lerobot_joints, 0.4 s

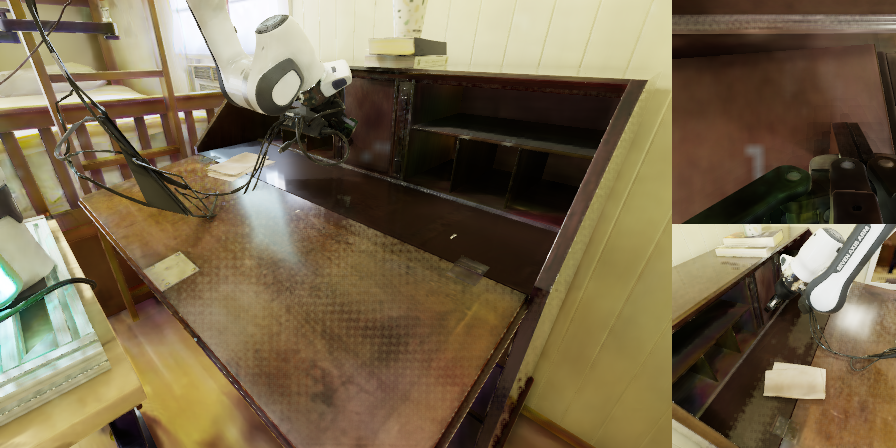R joints -18 33 12 -121 -7 195 -4, 723 -50 65, 65 3 -76, -4 100 0, 0. Camera 88 -655 286, 61 63 -48, 72 -70 0
{"j1.pos": -18.0, "j2.pos": 33.3, "j3.pos": 12.4, "j4.pos": -120.6, "j5.pos": -7.1, "j6.pos": 195.0, "j7.pos": -4.2, "grip.pos": 0}

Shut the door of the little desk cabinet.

{"j1.pos": -16.5, "j2.pos": 36.2, "j3.pos": 11.5, "j4.pos": -117.0, "j5.pos": -6.6, "j6.pos": 195.6, "j7.pos": -4.5, "grip.pos": 0}
